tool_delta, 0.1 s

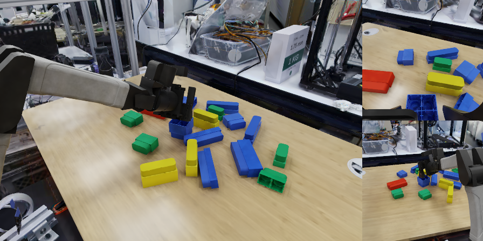R -19 385 633, 39 46 80, 90 -1 -43, 74. Camera 468, -2 54 84, 100 4 0

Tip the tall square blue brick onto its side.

R491497505501497499500
